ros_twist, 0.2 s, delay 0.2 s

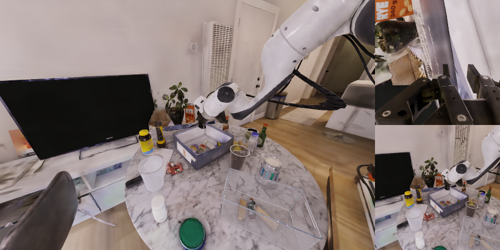R 791 6 204, 69 -31 -66, -52 43 -74, 30. Camera 331 530 527, 65 -61 -44, -69 -72 -3

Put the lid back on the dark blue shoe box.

twist: {linear: {x: 0.001, y: 0.000, z: -0.004}, angular: {x: 0.00, y: 0.00, z: -0.02}}
gripper: {position: 0.030}
